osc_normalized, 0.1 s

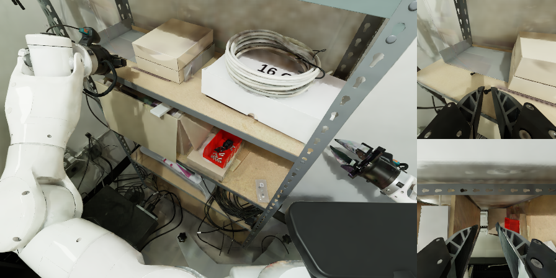R 403 -243 271, 75 67 0, 0 0 -100, 34. L 635 468 421, 84 -14 -52, -15 -99 1, 13. Camera 21 159 800, 61 1 -79, 1 -100 0

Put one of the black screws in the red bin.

[0.000, 0.000, 0.000, 0.000, 0.000, 0.000, 0.10, -0.070, -0.028, -0.010, -0.014, -0.038, 0.000, 1.00]
